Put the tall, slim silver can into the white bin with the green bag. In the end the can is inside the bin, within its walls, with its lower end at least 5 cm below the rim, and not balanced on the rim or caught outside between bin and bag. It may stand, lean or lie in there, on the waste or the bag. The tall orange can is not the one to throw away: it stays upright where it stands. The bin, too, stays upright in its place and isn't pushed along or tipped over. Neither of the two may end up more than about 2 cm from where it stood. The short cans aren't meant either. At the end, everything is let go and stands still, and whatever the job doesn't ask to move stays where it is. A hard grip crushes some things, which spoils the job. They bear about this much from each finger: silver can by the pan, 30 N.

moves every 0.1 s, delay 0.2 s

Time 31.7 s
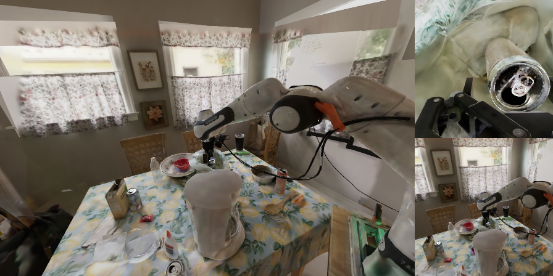C521 R497624444501600500470500404087e568522355

R501499498
R501497498
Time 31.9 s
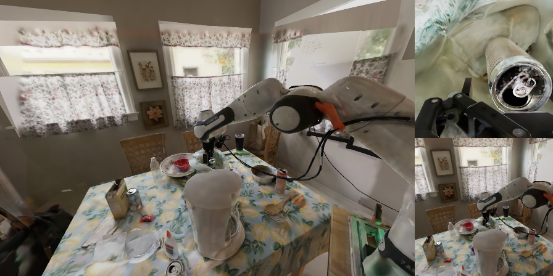C521 R497624444500600500470500405088e569522355

R501496498
R501496498
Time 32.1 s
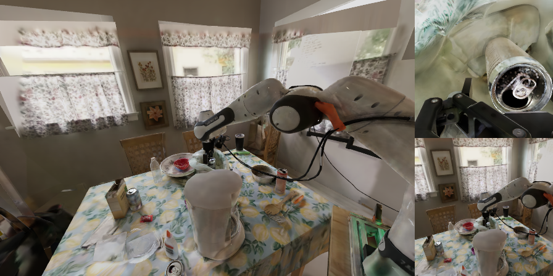C521 R497625444500600500470500405088e569522355

R501497498
R501498499
R501489499
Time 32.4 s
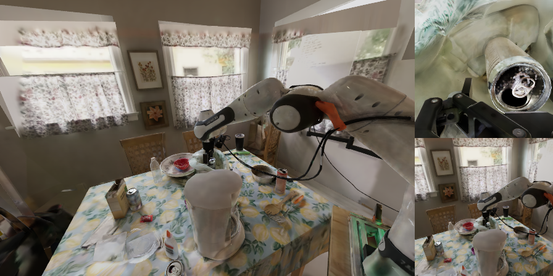C521 R497624444500600500470500405088e569522355

R501480499
R502460498
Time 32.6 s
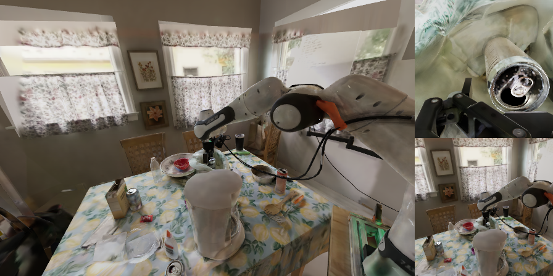C521 R497623444500600500470500405088e569521355

R504443495
R508430492
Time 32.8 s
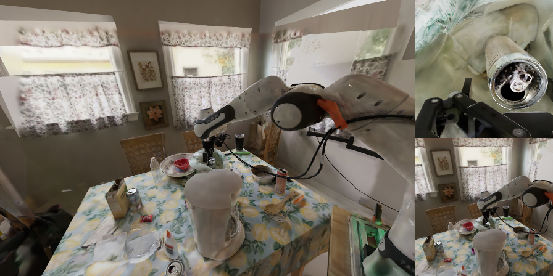C521 R496621445499600500470500405088e569520355

R511423490
R513429489499500497500
